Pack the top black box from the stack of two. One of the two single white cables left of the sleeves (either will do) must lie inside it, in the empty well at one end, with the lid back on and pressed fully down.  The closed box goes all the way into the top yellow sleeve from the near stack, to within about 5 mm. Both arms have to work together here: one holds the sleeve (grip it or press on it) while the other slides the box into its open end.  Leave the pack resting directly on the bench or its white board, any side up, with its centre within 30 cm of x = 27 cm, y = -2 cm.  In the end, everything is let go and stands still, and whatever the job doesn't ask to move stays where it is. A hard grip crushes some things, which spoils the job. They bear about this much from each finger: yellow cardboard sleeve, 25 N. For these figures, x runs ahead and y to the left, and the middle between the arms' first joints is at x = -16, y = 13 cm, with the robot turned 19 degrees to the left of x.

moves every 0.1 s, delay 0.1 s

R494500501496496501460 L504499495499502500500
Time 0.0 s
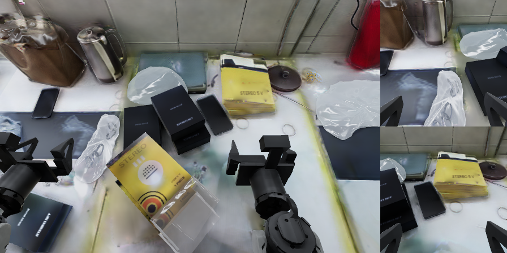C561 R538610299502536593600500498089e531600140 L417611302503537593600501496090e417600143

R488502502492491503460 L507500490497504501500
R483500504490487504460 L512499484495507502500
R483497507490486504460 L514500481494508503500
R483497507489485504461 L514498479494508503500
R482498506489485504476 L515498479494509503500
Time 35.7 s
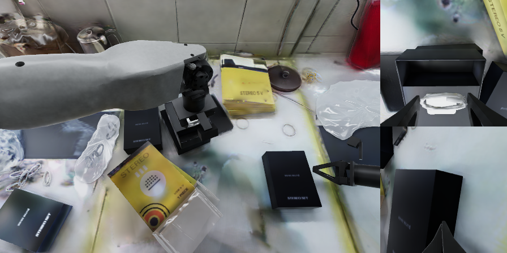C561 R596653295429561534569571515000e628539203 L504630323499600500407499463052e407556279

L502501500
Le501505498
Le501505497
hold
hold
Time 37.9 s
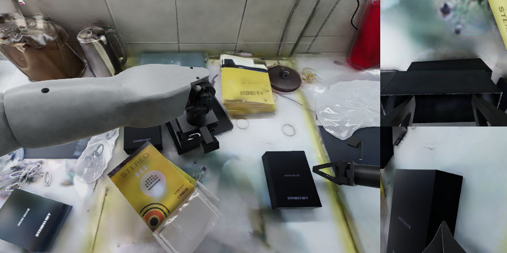C561 R596653295429561534569571515000e628539203 L506639320499600499407498464068e410563275

L497472504501500500517
L497491502
L498501500
L498505497
L498504498
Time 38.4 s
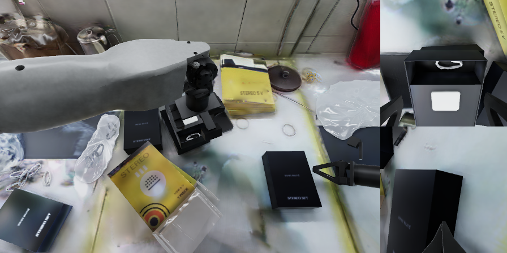C561 R596653295429561534569571515000e628539203 L506627322500600501407500464089e408558278

L499503498
L499502498
L499502499
hold
hold
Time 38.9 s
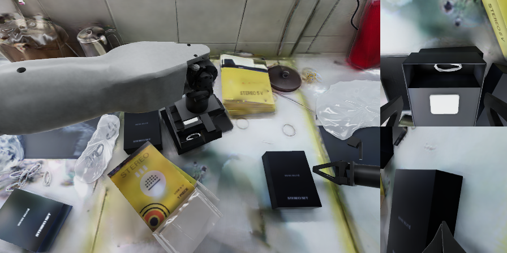C561 R596653295429561534569571515000e628539203 L506628322499600500407500463089e408559277

hold
L504501498499498498500e501502499
L516503492498495494500e504506497
L532506483495491489500e508512493
L547508475493486484500e513519490
L560507469491482480500e517524486
L565506467490478479500e519527483
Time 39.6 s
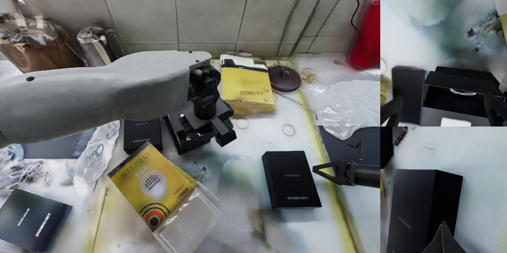C561 R596653295429561534569571515000e628539203 L518631316517598495416512448089e410564274

L563505468489475481500e521529480
L560503471488473483500e522530477
L554502474488472485500e523530475
L546504477487472489500e522528474
L536507479487473492500e521526474
